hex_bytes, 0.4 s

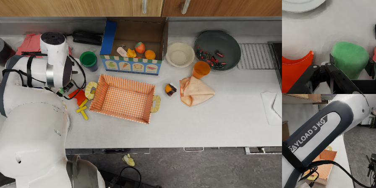R -397 758 278, -34 93 -15, -81 -21 56, 53. Camera 795, 0 95 30, 100 -1 0

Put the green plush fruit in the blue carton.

78B76456672F7069D8DCA
